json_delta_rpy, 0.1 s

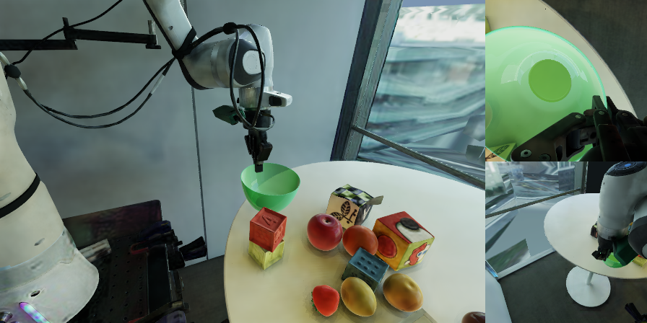R 475 142 101, -1 -17 -99, -1 99 -17, 4. Camera 226 -362 429, 33 81 -48, 93 -36 2

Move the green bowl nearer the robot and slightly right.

{"arm": {"position": {"x": -6.2, "y": -1.9, "z": -0.8}, "grip": 0.01}}
